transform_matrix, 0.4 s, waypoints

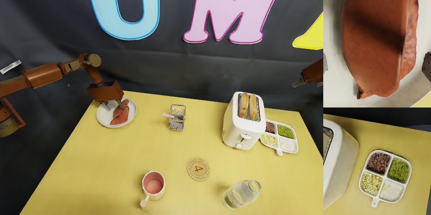R 726 -545 306, 42 0 -91, -1 -100 0, 84. L 839 246 60, -11 -26 -96, -18 -94 28, 69. Base. Head 0 50. Camera 295 -1 686, 65 0 -76, -1 -100 -1
right matrix: 0.907 -0.008 0.422 0.726 -0.009 -1.000 0.000 -0.545 0.421 -0.004 -0.907 0.306; gripper: 0.084
left matrix: 0.977 -0.184 -0.107 0.839 -0.206 -0.943 -0.261 0.246 -0.052 0.277 -0.959 0.060; gripper: 0.069
base: 0.000 0.000 0.000
head: 0.001 0.871

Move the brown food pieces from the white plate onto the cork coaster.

right matrix: 0.907 -0.009 0.421 0.726 -0.009 -1.000 0.000 -0.544 0.421 -0.004 -0.907 0.306
left matrix: 0.979 -0.177 -0.105 0.834 -0.199 -0.945 -0.259 0.238 -0.054 0.274 -0.960 0.033; gripper: 0.068
base: 0.000 0.000 -0.001
